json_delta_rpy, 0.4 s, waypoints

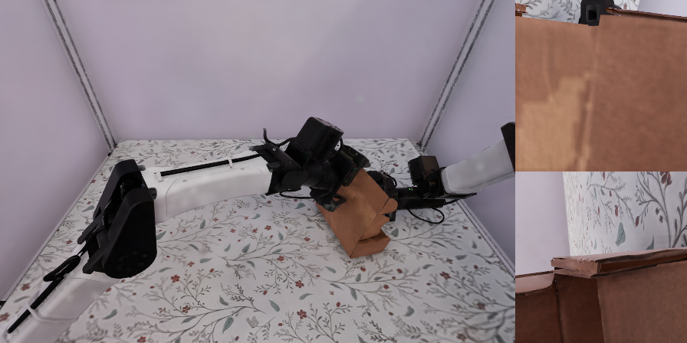R 410 -235 54, 11 97 -22, -3 -22 -98, 0. L 372 -195 161, 39 -76 -51, 26 -44 86, 95. Camera -91 8 578, 77 2 -64, 2 -100 -2

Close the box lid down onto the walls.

{"right": {"position": {"x": -0.2, "y": 0.1, "z": 0.0}, "rotation": {"roll": 0.1, "pitch": 0.1, "yaw": 0.0}}, "left": {"position": {"x": -3.1, "y": 1.4, "z": -6.9}, "rotation": {"roll": 2.1, "pitch": 0.2, "yaw": 0.0}}}
